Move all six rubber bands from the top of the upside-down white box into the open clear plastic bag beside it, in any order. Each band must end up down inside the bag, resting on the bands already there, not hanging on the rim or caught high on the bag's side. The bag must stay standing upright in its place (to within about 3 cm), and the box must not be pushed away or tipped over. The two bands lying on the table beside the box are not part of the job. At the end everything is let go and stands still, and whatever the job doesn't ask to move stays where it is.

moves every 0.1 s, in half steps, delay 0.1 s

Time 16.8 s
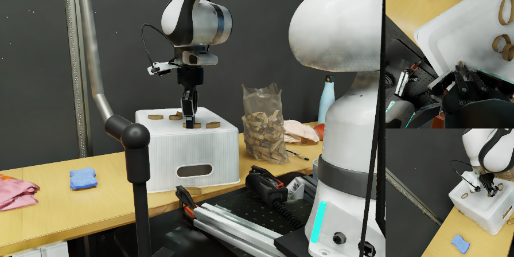C513 R496554465500600501514499599019e551417387

R510400501495476496490
R527374507493464495490
R542360513492458493490
R571364528490452494490
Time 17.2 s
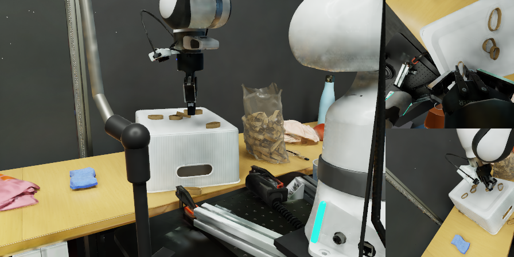C513 R499540468504600501500499600019e553415382

R593376541488448495490
R615406556487446494490
R627432565485444495490
R636458572486444492490
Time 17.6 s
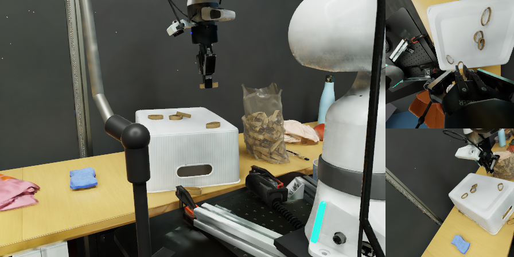C513 R511525475507600500479502598019e556414376

R638476575486442492490
R637490578485442490490
R634498580485442490490
R632512581485442490490
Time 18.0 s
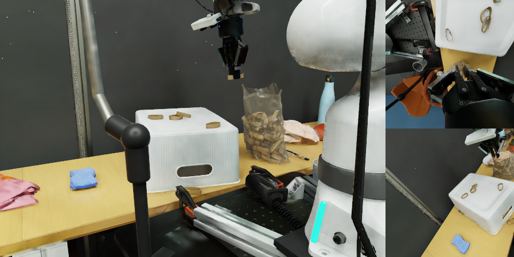C513 R535521488513599499451507587019e559414381

R631524579485442490490
R610552564487456494490
R590576552491468496490
R557594534493480500490
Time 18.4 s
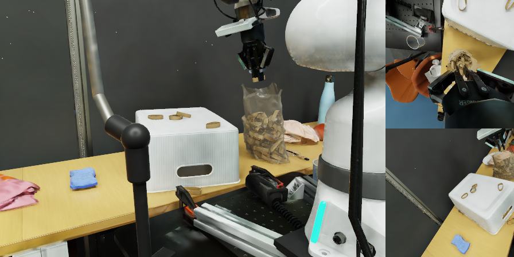C513 R554526498518598498434514574019e560417389

R534600520496486500490
R519590510497490502490
R514580501498492501490
R512560498498494501490
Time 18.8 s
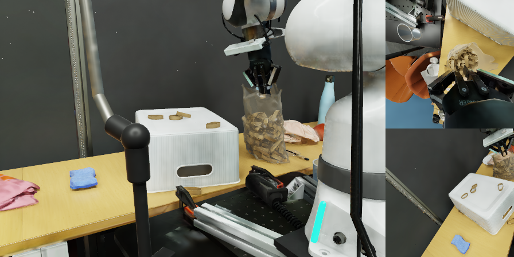C513 R558541500518598497432515571019e561420397

R514544497
R510526497
R508512498
R508504498
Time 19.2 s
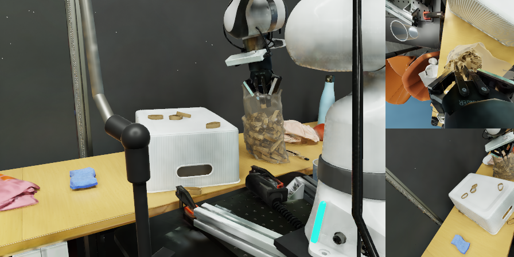C513 R559546500518598497431515571019e561421400

R505502497
R507502496
R505502497
R502500496
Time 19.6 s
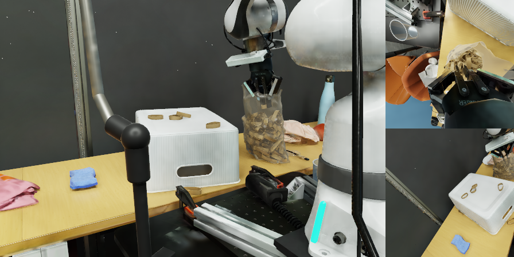C513 R560546500518598497431515571019e561421400

hold
R498498497
R496498498
R496498498
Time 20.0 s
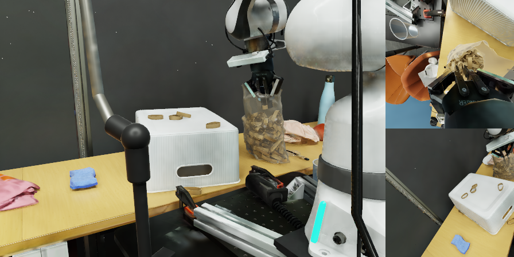C513 R560547500518598497430515570019e561421400

hold
hold
hold
hold
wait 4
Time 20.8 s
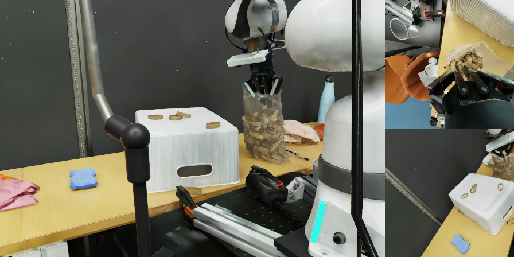C513 R560546500518598497430515570019e561421400

hold
R500500500500500500514
R500500500500500500508
R500500500500500500508
hold
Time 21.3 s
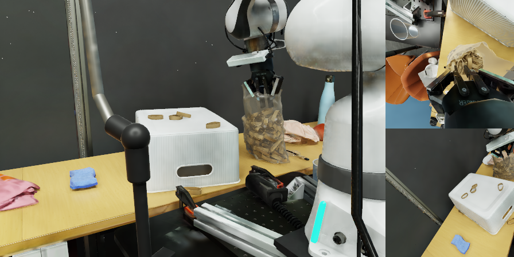C513 R560546500518598497430515570026e561421400

hold
hold
hold
hold
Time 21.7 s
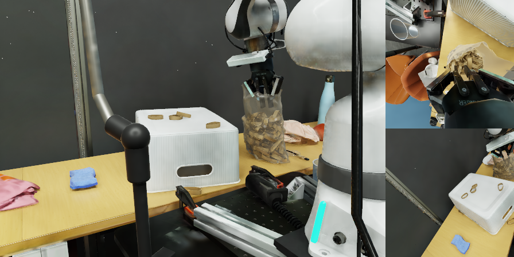C513 R560546500518598497430515570026e561421399

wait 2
R496474500
R489448502
R483414503
R479386500
R446376499498506504513
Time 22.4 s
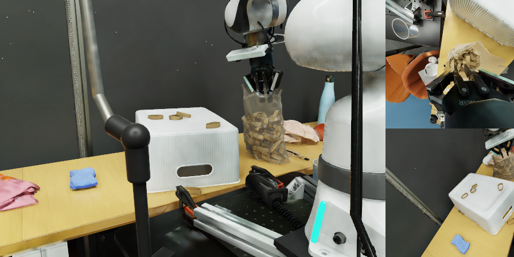C513 R559540501518598499430514570026e561420396

R416378495498512508513
R375410491497516511510
R349444490497522511500
R333476490497526511500
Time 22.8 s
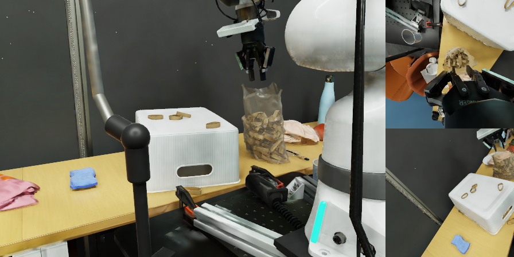C513 R545522500515599500433510573040e559417390

R328496490497528511500
R330512494496528514500
R332522497496528514500
R339542500496530514500
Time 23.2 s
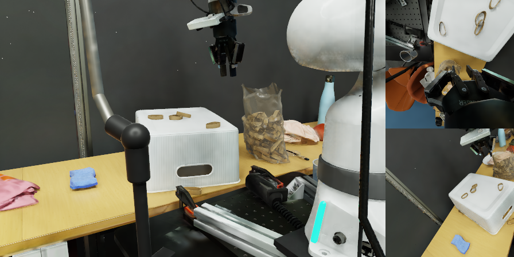C513 R521521497509600501441505580040e556418390

R339558505496530514500
R357582508499528514500
R373600511499528514500
R406612513497522511500
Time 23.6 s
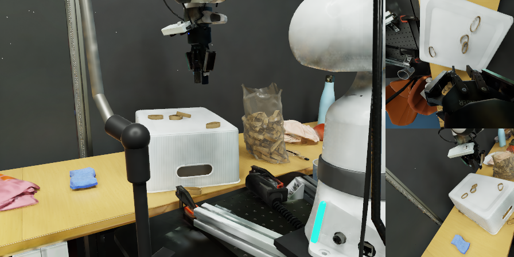C513 R500530495503600501450501587040e551421396

R429616513498518508500
R452608513497514506500
R469598513498510504500
R481580511498508501500
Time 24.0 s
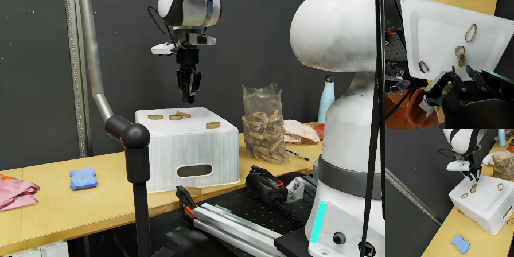C513 R493545496500600500455500589040e548425403

R487566510498506501500
R489548509
R492536507
R492526507
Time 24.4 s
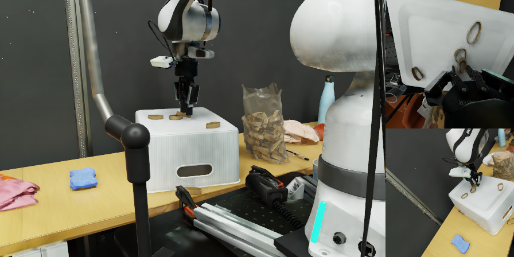C513 R492552496499600500455500589040e546428407

R495522507
R495518507
R495516507
R494516506
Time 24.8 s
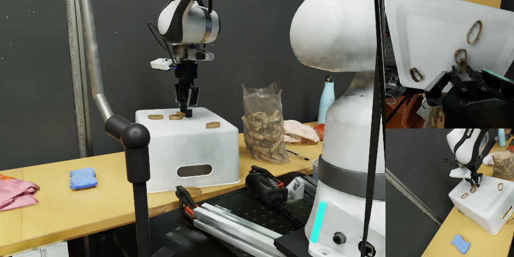C513 R492553496499600500455500589040e546428408

R494514506
R494514506
R495510507
R497504506
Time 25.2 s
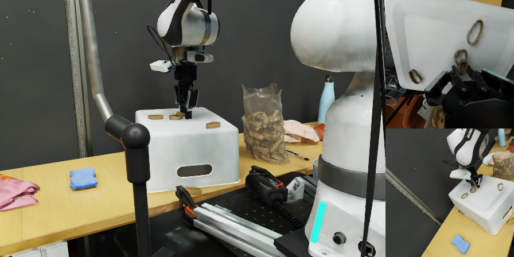C513 R491555496500600500457500590040e545429409

R498500508
R500498504
hold
hold
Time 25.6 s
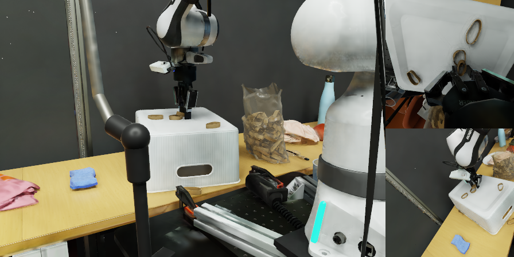C513 R491555497499600500457500590040e545429409

hold
hold
R502498499499500498460
R502498499499500498460
R501500497499500498463
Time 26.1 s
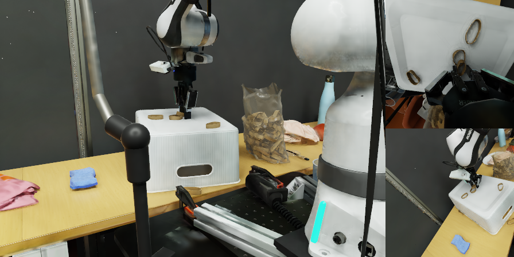C513 R491555497499600500457499590026e545430409

R501502495499500498474
R501502495499500498477
R501502495497500499477
R501502495497500499477
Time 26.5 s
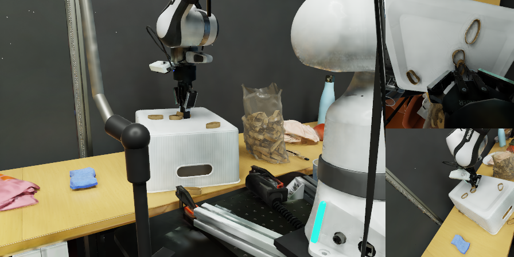C513 R491555497500600500457500590023e545430409

R502502496
R501502497
hold
hold
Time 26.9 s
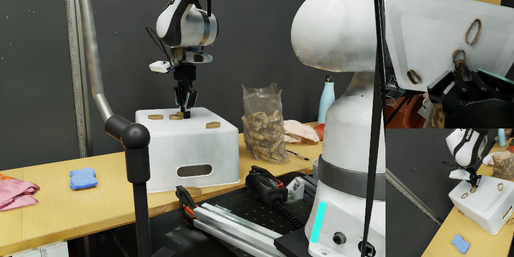C513 R491555497500600500457500590023e545430409

R499480498501498502490
R499458498
R504426500505494501490
R509394499510490501490
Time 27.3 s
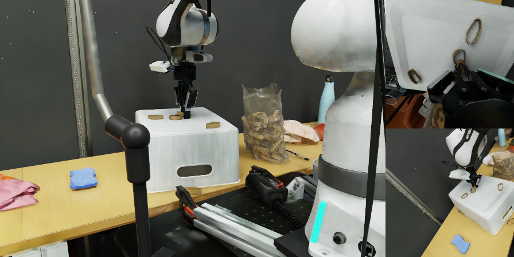C513 R491553497501600500457501590023e545428407

R534366499514484501490
R560352496517480502490
R603364494519476501490
R639384489521476500490
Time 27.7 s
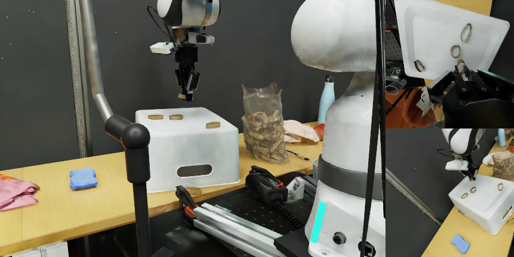C513 R495535500500600507451495587023e549423399

R667418485521474500490
R676444482521474500490
R675468483523474503490
R670482483523474503490
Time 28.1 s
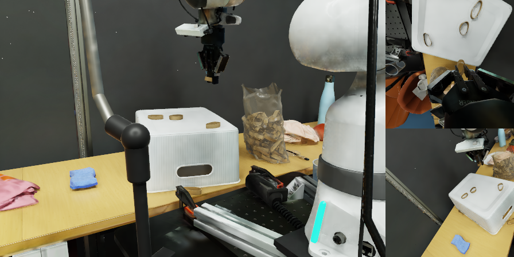C513 R521525501502599514441490580023e556417388

R667494485524474505490
R663498487525474504490
R640522496524478505490
R621542502521480504490
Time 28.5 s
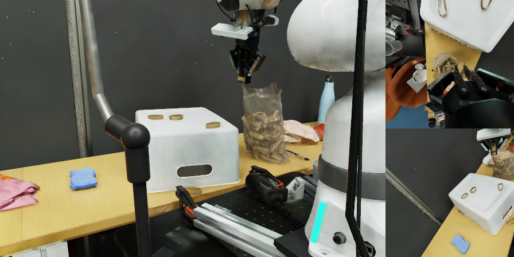C513 R546526501500597522433483572023e562414381

R575566510516486504490
R540580518511490503490
R512580525508494502490
R501576530508496502490
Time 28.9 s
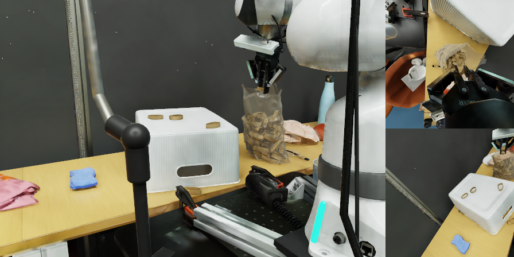C513 R556535502498597526430480569023e563415383

R499558531508496502490
R500542528508496502490
R498518524508496502490
R499502522508498502490
